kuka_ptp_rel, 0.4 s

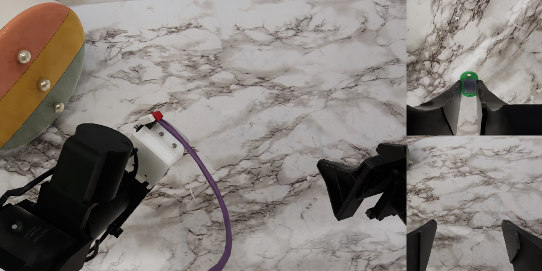R joints 14 56 31 9 -4 13, 327 -205 192, 92 29 -27, 23 -94 -23, 89. L joints -35 91 65 -26 -5 17, 339 106 119, 56 -27 -79, -68 -69 -24, 20. Camera 142 0 754, 38 -2 -92, -10 -99 -2

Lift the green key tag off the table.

L: PTP_REL {A1 -1.10, A2 -7.94, A3 -9.65, A4 13.34, A5 3.06, A6 10.03}
L: GRIP(0.0)
